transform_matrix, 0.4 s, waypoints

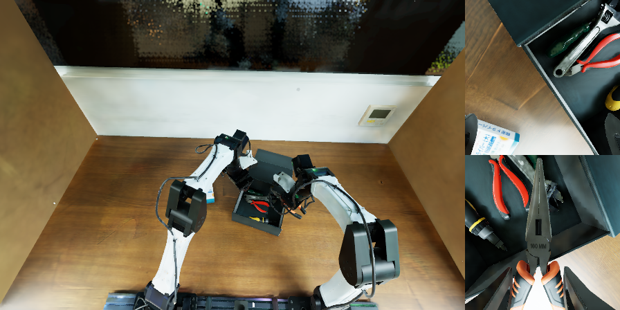R 343 -170 116, 17 16 -97, 71 -71 1, 41. L 425 23 122, 3 -20 -98, -77 -63 10, 102. Camera -60 45 901, 62 0 -78, 3 -100 2
right matrix: 0.687 0.706 0.173 0.343 0.688 -0.708 0.158 -0.170 0.234 0.011 -0.972 0.116; gripper: 0.041
left matrix: 0.635 -0.772 0.034 0.425 -0.753 -0.628 -0.198 0.023 0.174 0.100 -0.980 0.122; gripper: 0.102

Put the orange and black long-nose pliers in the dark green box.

right matrix: 0.384 0.916 0.116 0.354 0.878 -0.401 0.262 -0.099 0.286 0.001 -0.958 0.126; gripper: 0.000
left matrix: 0.883 -0.467 0.050 0.432 -0.458 -0.880 -0.125 0.088 0.102 0.087 -0.991 0.137
